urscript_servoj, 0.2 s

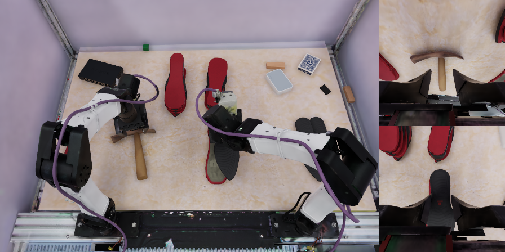R joints 50 91 56 -19 31 33, 294 -67 91, 70 6 -72, 11 -99 2, 57. L joints -13 96 64 -43 -6 -23, 311 243 67, 26 5 -96, 19 -98 0, 61. Camera -165 15 956, 49 3 -87, 1 -100 -3
servoj([0.8687, 1.5928, 0.9781, -0.3319, 0.5358, 0.5726]) # right
rq_move(88) # right
servoj([-0.2252, 1.6705, 1.1156, -0.7559, -0.1119, -0.4086]) # left
rq_move(78) # left

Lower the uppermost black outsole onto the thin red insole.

servoj([0.9231, 1.7151, 1.0624, -0.3331, 0.6228, 0.7320]) # right
rq_move(168) # right
rq_move(81) # left
